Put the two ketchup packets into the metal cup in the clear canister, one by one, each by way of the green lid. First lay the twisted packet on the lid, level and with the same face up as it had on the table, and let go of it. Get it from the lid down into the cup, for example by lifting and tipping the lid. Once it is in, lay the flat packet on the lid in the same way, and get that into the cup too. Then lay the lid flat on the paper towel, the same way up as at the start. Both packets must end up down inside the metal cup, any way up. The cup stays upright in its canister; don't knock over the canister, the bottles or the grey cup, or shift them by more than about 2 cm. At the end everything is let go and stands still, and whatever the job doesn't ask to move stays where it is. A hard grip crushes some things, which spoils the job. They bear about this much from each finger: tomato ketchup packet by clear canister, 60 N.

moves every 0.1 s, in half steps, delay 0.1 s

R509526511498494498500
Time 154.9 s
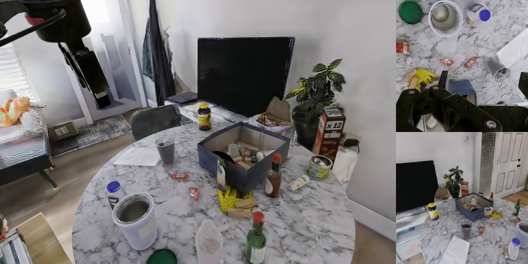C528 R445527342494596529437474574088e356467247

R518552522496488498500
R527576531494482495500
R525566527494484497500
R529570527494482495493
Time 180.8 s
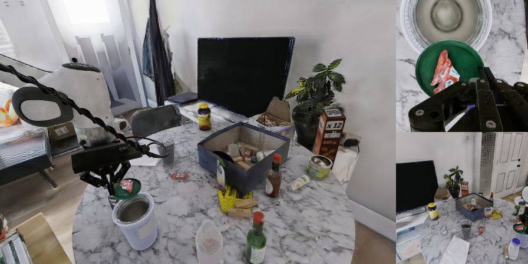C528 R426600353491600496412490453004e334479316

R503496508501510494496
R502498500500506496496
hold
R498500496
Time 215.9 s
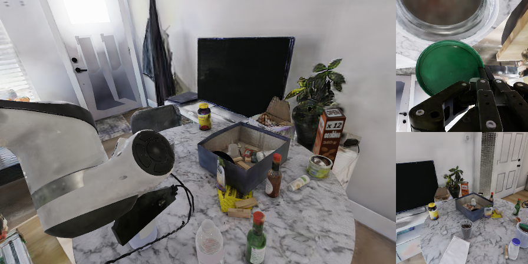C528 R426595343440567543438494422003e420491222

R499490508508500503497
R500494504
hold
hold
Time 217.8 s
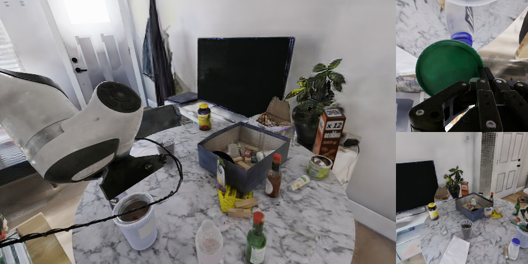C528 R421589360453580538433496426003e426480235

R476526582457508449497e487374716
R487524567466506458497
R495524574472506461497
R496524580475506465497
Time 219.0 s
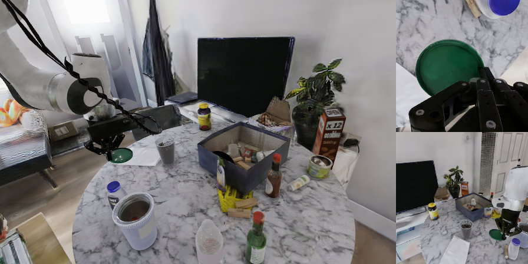C528 R410597390485599507426493433003e415455299

R505510555503498486497
R497516572503498488497
R487518591501500490497
R484514581503500492497
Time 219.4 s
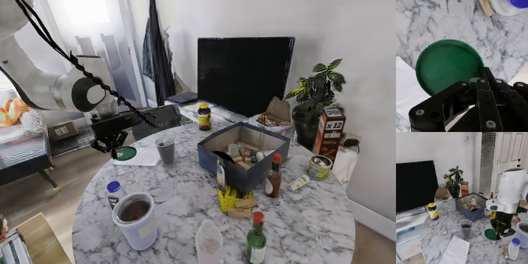C528 R412599397491599505426497433003e412456307

R473522588500500496497
R475528594
R473532606498502498497e587574575
R473526592e584570561
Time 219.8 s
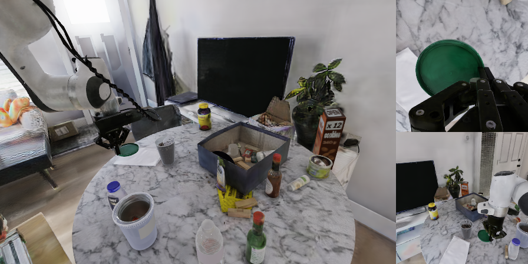C528 R411602407495600503426499432003e418462316

R472528600500504500497
R473530608500504498497
R472532618
R470524602e554582566
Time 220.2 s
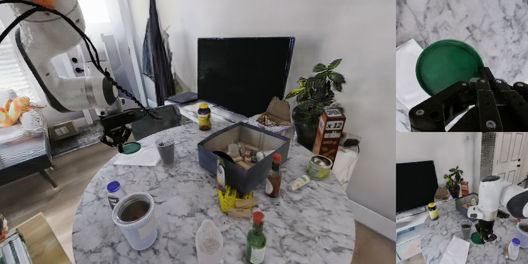C528 R409606416496600501425498433003e426469323

R470528603502502496497e554592566
R473532608502502496497
R470536620502504496497
R470526603e544604559
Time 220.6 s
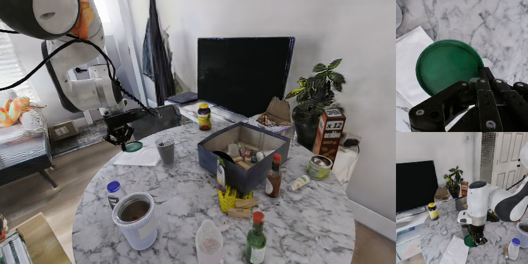C528 R408611426499600498425498433003e432479331

R468538599e542614558
R470548600506504501497
R474554598506504501497
R472566596506504501497
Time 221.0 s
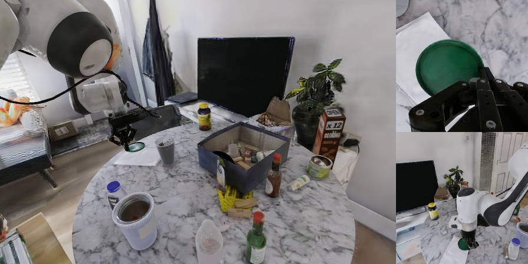C528 R407618435501600496426498433003e438494338

R471568590508504503497e532654541
R472564584510504505497
R473546572510506505497
R478534562510506503497e510598517
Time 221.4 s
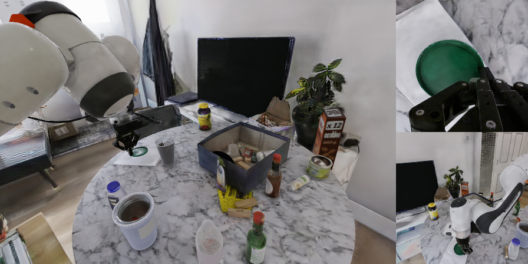C528 R407630441501600495426498433003e443511343

R479522554510504501497e507584513
R477514550510504501497
R477510546510504503497
R482504544510504501497e504556502
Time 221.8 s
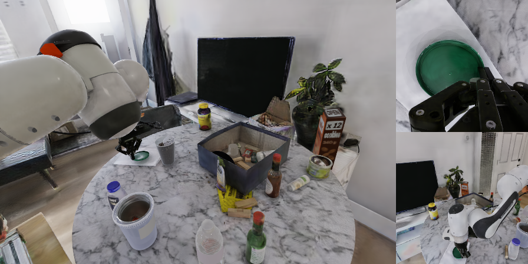C528 R406637443501600495426497433003e445522344

R482496542510504501497e504550502
R480494542512504501497
R480496540512504501497
R482502538512502501497
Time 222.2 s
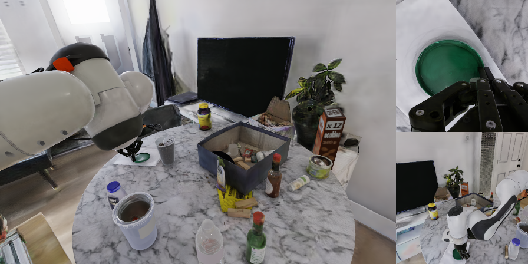C528 R406639444501600494425497434003e445528344

R482500538512502501497e498536504
R482498538512502501497e498534504
R482496538512504501497
R482496538510504501497
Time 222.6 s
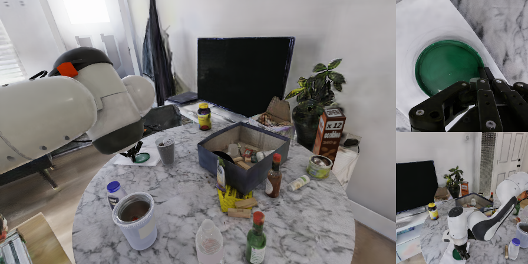C528 R406640444501600495426497433003e446530344

R482496538510504501497
R482494538510504501497
R482494538512502501497
R482494538512502501497
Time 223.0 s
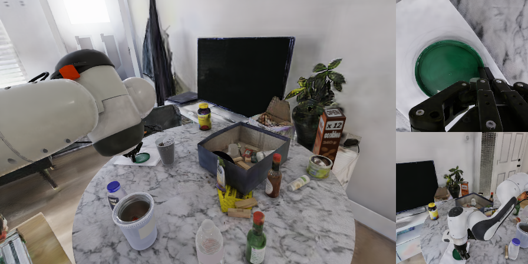C528 R406640444500600495425497434003e446531344

R482494538512502501497
R482494538512502501497
R483496534510502501497
R483496526508502501497
R486494519
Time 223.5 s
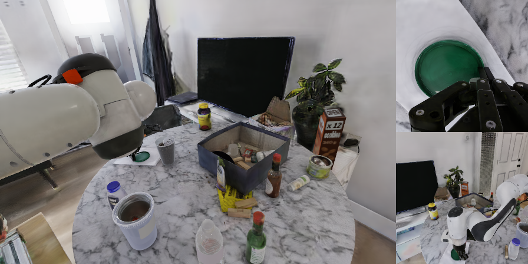C528 R405640447500600498425499434003e446532344

R491494511
R495494506
R500494502
R504494498
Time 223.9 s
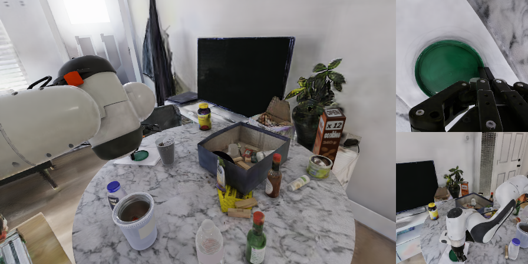C528 R403640449500600500425500434003e445533345

R506494497
R506494497
R504494496
R505494494
R505494494
R505494494
R505496494
R505496494
R503498494
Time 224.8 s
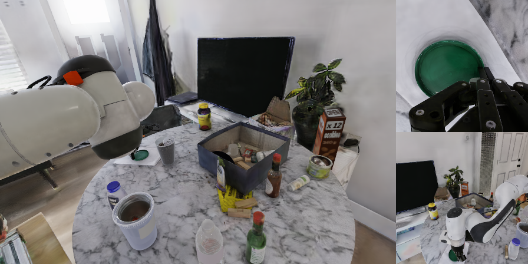C528 R404640450500600500424500434003e445533345

R501498492
R499500492
R499500494
R500500496
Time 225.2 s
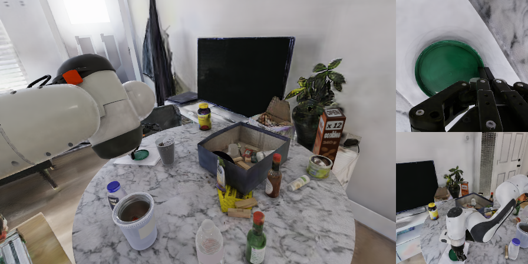C528 R404639449500600500425500434003e445533345

R500502496
hold
hold
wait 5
R500498500500500500518
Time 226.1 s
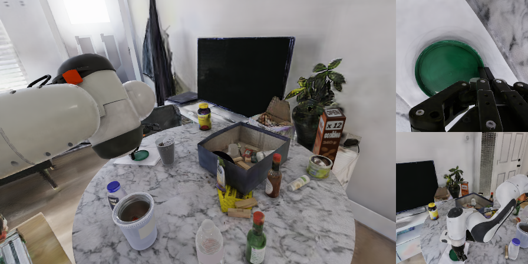C528 R404640449501600500425500434003e445532344

R498498500500500500518
R498500500500500500517
R498500500500500502508
hold
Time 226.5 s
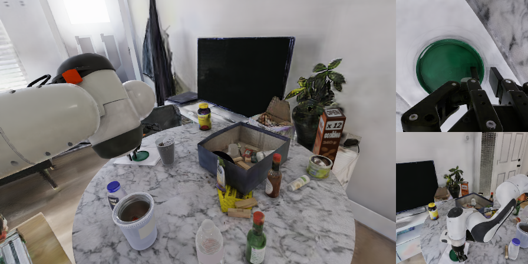C528 R404640449501600500425500434021e445532344

hold
hold
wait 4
R500468502500500500507
R500436502500500500507
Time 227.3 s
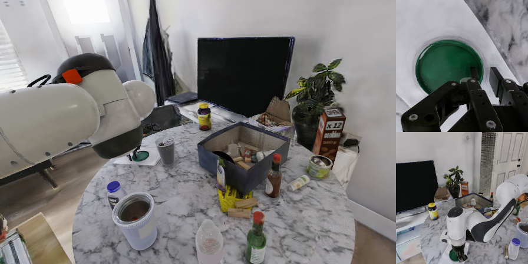C528 R404639448500600499424500435022e446532344

R500390502500500500540
R500356498498498498540
R503386492498498498540e516456481
R503428488498496496530e512476485
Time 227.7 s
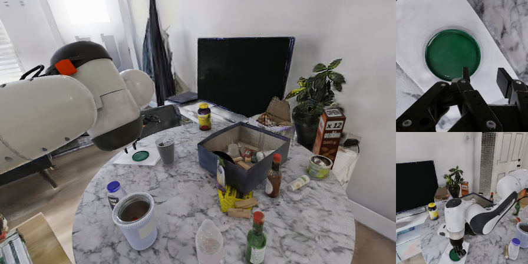C528 R404626450499600500424499435045e446527343

R501474486498498498521
R499500486496498500512
R499506490
R499504494
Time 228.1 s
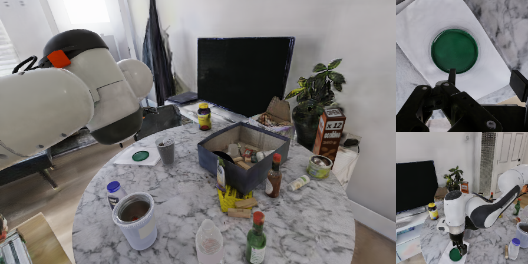C528 R404619449501600500425501434071e447523342

R496502498
R496502502
R498500504
R500500504
